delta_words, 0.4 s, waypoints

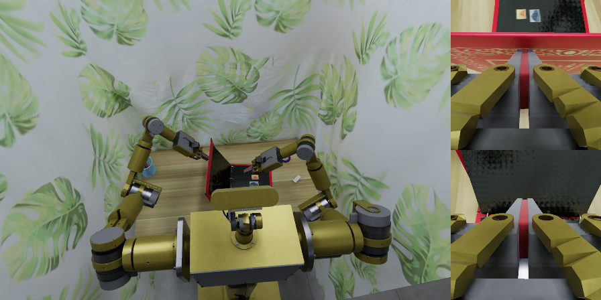R 81 1087 624, -69 73 1, 2 0 100, 0. L -126 1070 699, 64 77 -3, -5 0 -100, 0. Camera 1306, -2 82 57, 100 3 0

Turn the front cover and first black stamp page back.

L right 23 up 5 near 1 tipright 2
